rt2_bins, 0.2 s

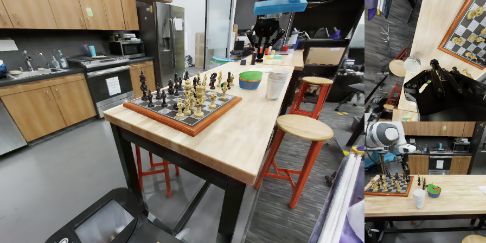R 446 -263 198, 7 -15 -99, 85 53 -2, 13. Camera 156 423 273, 65 -58 -49, -68 -74 -2

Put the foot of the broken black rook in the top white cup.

0 113 112 127 128 127 128 255
